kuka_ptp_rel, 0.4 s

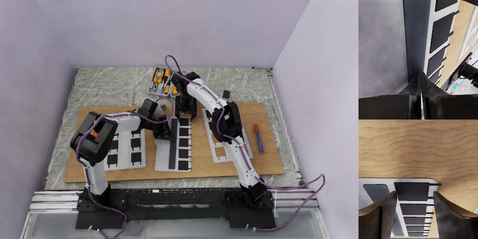R joints 32 145 133 -78 -1 34, 382 -46 36, 0 1 -100, -4 -100 -1, 51. L joints -28 109 58 -9 36 -43, 280 16 33, 8 -72 -69, 4 -69 72, 0. Camera -164 10 964, 50 -2 -86, -1 -100 2

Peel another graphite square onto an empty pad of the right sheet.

R: PTP_REL {A1 0.51, A2 -1.85, A3 3.84, A4 -2.94, A5 0.15, A6 0.76}
R: GRIP(51.8)
L: PTP_REL {A1 -0.08, A2 0.00, A3 0.05, A4 -0.02, A5 -0.10, A6 -0.07}
